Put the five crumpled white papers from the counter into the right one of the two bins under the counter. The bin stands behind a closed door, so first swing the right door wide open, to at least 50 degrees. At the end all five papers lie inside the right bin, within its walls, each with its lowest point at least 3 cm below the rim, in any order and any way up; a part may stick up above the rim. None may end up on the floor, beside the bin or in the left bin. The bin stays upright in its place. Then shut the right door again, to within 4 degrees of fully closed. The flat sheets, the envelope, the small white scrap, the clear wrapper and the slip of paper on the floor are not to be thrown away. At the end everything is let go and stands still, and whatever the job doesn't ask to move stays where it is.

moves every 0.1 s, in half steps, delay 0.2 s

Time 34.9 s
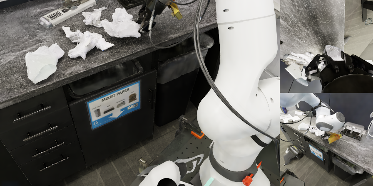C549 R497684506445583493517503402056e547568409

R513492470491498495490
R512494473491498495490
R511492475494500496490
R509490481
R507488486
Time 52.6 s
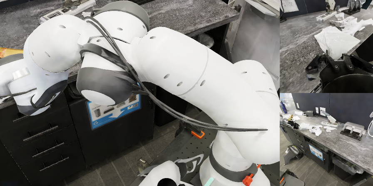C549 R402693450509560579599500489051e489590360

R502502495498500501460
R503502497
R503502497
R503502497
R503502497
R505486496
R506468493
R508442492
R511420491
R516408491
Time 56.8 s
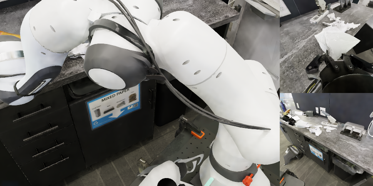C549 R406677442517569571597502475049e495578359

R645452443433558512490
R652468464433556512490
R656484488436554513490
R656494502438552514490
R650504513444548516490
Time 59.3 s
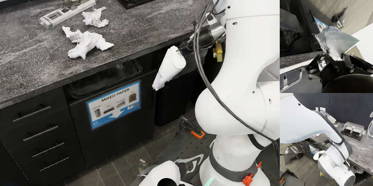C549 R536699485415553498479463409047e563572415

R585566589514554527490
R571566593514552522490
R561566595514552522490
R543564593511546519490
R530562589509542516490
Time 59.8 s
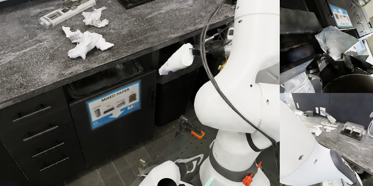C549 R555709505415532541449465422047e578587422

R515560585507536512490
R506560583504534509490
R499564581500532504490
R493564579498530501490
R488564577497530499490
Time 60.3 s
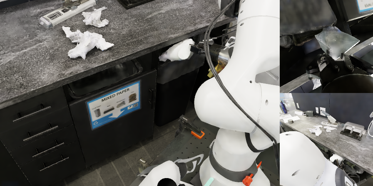C549 R558716523426518565434462435047e582601426

R484564577495528498490
R477566578492528497490
R471566578489528496490
R464564577489528494490
R461560576489526494490
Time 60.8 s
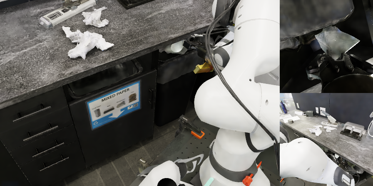C549 R555722540440514579424458450047e579611429

R466556561489522494490
R472552550489518494490
R485546526490512491540
R495542509492506491540
R501538497492502491540
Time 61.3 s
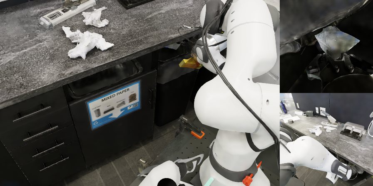C549 R548726554453516587418454465047e573619430

R505536491493500490533
R501534488494500492524
R501532487494500492516
R499528487494500492507
R499518492495498493500
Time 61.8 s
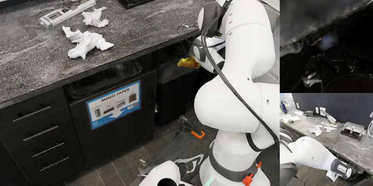C549 R548728555455518588417455467085e572621430

R497508497
hold
hold
hold
hold
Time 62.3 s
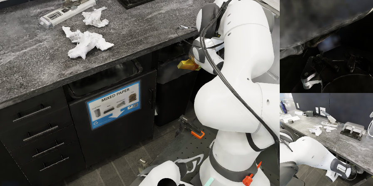C549 R548731554456521587416457468088e571622430

hold
hold
hold
hold
hold
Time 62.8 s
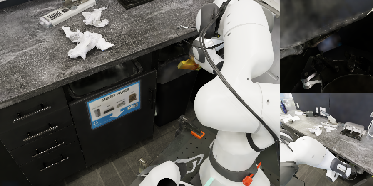C549 R548731554456522587416457468088e571622430

hold
hold
hold
hold
hold
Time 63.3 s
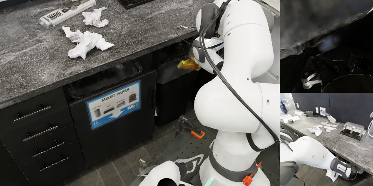C549 R548731554456522587416456468088e571622430

hold
hold
hold
hold
hold
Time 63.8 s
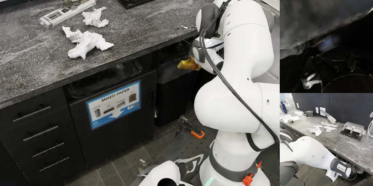C549 R548731554456522587416456468088e571622430

hold
hold
hold
hold
hold
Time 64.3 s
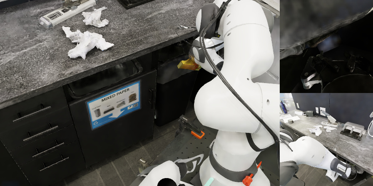C549 R548731555456522587416457468088e571621430

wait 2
R503506468493492494500
R507510440486484489500
R510510413478480485500
R512504399476478484500
R508492389473478483500
R503486383471476484500
R498474381469476483500
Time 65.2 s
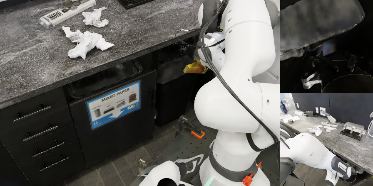C549 R549735544448533579417460462088e571614430

R494466381468476481500
R485452382468478481500
R480440384465480480500
R471426388463482481500
R466416393463484481500
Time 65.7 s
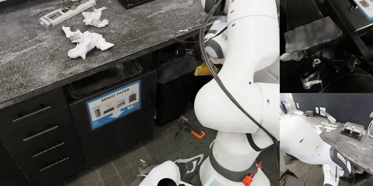C549 R551731524442553562419461457088e570596426

R455402402465488480500
R449396409465492480500
R438390422468498481500
R429388433470502482500
R418390447476506484500
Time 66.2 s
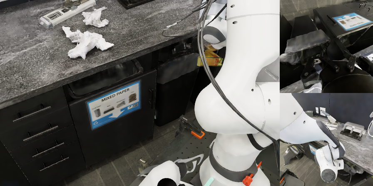C549 R546719509445571543418461458088e562577418

R409392457478508485500
R402404475484510488500
R398416490486510489500
R393432505490508491500
R392446517493508494500
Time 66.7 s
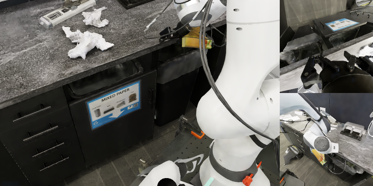C549 R529697501455584531412465467088e552561403

R388458527496508495500
R385464537498506496500
R377470547498506496500
R369474555499508498500
R354480566501508497500
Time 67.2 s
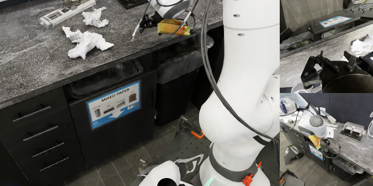C549 R508686503460587530410467472088e544557397

R340488572504510498500
R327492578505510498500
R319496579507510497500
R327498578510510498500
R337500576512510497500
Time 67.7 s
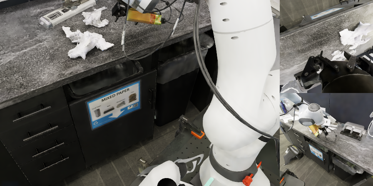C549 R484678510462587532408468476088e535561396

R357504567513508499500
R374506562513508499500
R396508552511506500500
R412508543510504498500
R438512534506502499500
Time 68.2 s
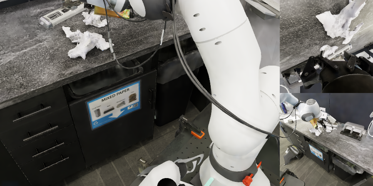C549 R455674519464584540407470480088e520572398

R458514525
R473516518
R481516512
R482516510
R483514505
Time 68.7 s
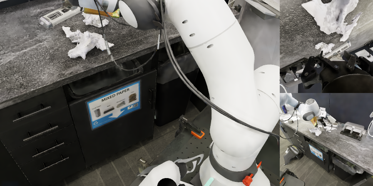C549 R447673523465583544406471481088e515578398

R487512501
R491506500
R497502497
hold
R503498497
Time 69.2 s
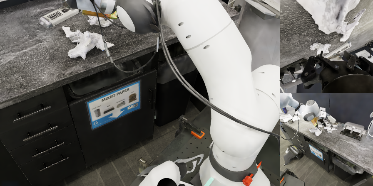C549 R445675524465583544406471481088e513581399

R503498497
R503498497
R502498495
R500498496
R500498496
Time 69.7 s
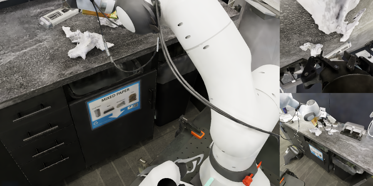C549 R445675524465583544406471481088e513581399

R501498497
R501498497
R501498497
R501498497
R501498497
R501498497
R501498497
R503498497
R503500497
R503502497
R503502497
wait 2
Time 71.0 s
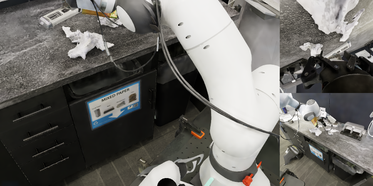C549 R445675524465583543406471481088e513581399

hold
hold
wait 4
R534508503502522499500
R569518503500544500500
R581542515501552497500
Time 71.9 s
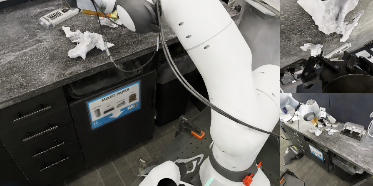C549 R445675524465583543406471482088e513581399

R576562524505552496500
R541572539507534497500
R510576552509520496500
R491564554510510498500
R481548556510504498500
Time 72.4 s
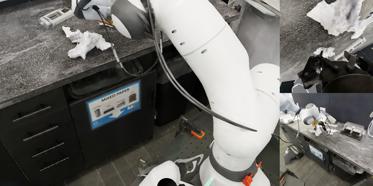C549 R458684525478585548405471508088e510583397

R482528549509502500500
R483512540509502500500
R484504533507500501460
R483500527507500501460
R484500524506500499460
